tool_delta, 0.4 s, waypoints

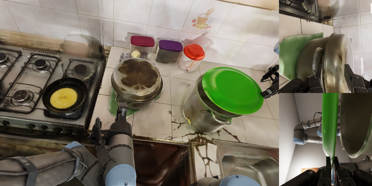R 587 492 382, -90 4 -43, 3 100 1, 6. L 0 575 327, -6 37 93, 11 -92 37, 37. Camera 751, 11 81 57, 99 -13 0

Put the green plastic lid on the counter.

R479496490497466498494 L500500500500500500501
